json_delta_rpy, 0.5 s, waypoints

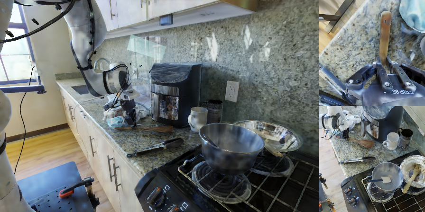R 505 278 32, 13 -12 -99, 66 75 0, 20. Camera 134 -414 420, 59 74 -33, 78 -62 -1

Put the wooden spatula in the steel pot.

{"arm": {"position": {"x": -22.8, "y": -14.5, "z": 75.3}, "rotation": {"roll": 0.3, "pitch": 0.0, "yaw": 0.2}, "grip": 0.00}}
